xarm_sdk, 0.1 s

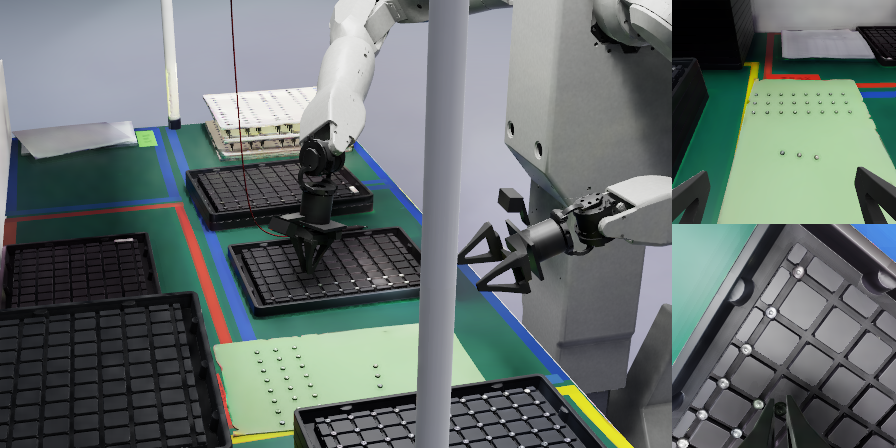R 513 -87 56, 17 11 -98, 59 -81 1, 8. L 334 270 190, 95 -2 -32, -2 -100 0, 89. Camera 916 1650 891, -23 -89 -39, -97 25 0
right.set_servo_cartesian([513.0, -86.6, 56.2, 179.6, -11.5, 35.9])
right.set_gripper_position(72)
left.set_servo_cartesian([334.3, 270.4, 189.7, 179.8, -71.1, -1.2])
left.set_gripper_position(842)

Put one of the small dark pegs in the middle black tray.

right.set_servo_cartesian([515.9, -82.4, 48.1, 179.9, -11.2, 36.0])
right.set_gripper_position(20)
left.set_servo_cartesian([334.4, 272.6, 191.3, 180.0, -71.2, -1.3])
left.set_gripper_position(840)
